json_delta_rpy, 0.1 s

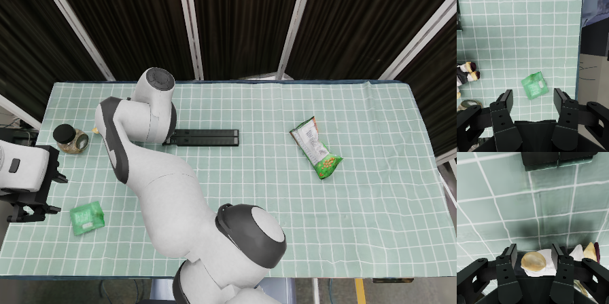R 648 318 45, 6 50 -86, -99 12 -1, 47. L 349 347 304, 0 0 -100, -100 -2 0, 53. Camera 239 -25 839, 37 2 -93, 3 -100 -1

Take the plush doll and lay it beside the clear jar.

{}
